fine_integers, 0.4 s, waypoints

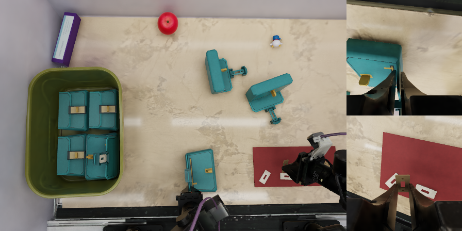R 225 -209 84, 39 36 -85, 17 -93 -32, 20. L 152 116 65, 7 -9 -99, -7 99 -9, 3. Camera 307 199 870, 12 -4 -99, -1 -100 4
22537,-20934,8449,-27149,-1410,-5997,1955,15224,11631,6535,-1175,30651,-1364,287

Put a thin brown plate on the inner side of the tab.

22846,-14722,11018,-23891,-5387,-8415,0,15225,11630,6535,-1179,30646,-1374,0
